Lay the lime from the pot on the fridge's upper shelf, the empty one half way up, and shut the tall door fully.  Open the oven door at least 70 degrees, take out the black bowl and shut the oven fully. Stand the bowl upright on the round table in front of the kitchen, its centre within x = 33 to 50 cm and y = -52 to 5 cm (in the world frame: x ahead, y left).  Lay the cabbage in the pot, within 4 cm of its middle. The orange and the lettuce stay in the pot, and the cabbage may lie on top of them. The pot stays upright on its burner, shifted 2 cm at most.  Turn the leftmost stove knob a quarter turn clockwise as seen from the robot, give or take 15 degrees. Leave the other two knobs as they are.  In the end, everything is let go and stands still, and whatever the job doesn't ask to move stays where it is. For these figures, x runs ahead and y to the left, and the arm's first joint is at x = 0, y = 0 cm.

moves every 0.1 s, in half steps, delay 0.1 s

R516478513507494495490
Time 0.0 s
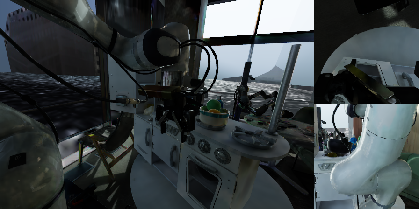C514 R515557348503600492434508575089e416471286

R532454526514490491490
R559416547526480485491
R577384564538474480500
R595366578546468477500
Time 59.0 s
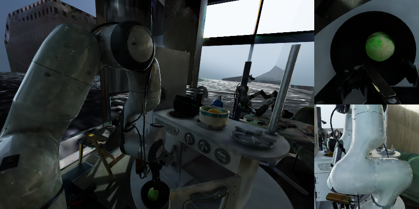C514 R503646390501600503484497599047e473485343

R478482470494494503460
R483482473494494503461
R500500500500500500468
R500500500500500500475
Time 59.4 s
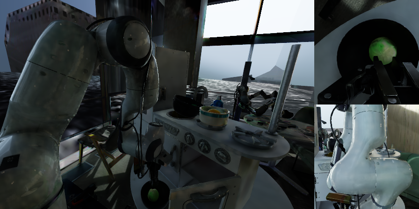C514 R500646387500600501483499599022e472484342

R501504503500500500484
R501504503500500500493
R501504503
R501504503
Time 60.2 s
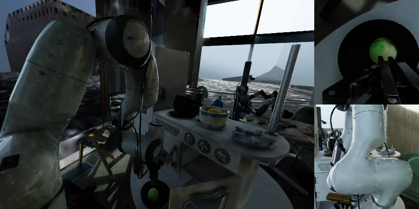C514 R500646387500600502483498599016e472484342

R508544506517500498540
R510546507517500498540
R510548507517500498536
R510550507515500497527
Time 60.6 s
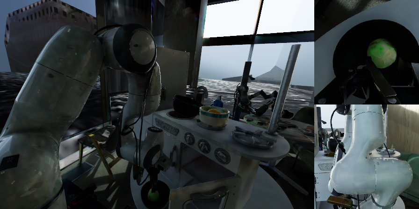C514 R500651388500600508483492598051e475487344

R510562510513500498519
R510572512510500498510
R511578517507500499500
R514580521
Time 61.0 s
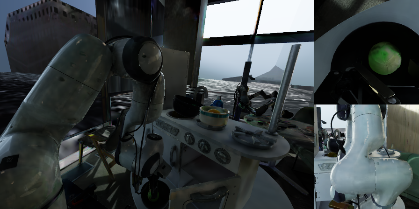C514 R500658387500599512484488598073e481494347

R513572523
R514562521
R513544518
R514530516
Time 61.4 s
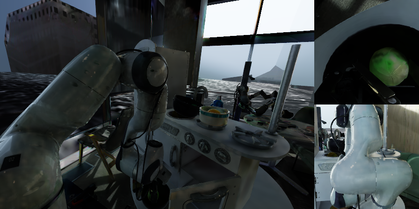C514 R500666389499599512484488598073e484500351

R513520514
R514514512
R512512511505500496460
R510512510505500496460
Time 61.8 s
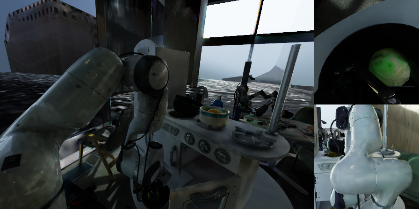C514 R500667389500599513484488598072e485502352

R507514508502500496460
R503512506501500498460
R503510504500500500460
R503510504500500500460
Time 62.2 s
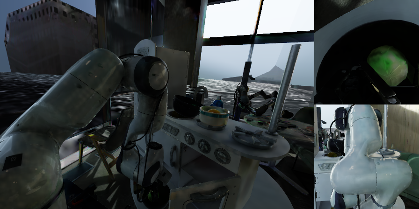C514 R501667390501599514483487598060e484502353

R503510504500500500460
R501510503
R501510503
R501510503
R501510503
R501510503
R502510501
R502510501
R500510500
R500510500
R500510500
R500510500
R500510500
R500510500
R500510500
R500510500
R500510500
R500510500
R501486498
R500462496
R500430496
R500398496
R495366493
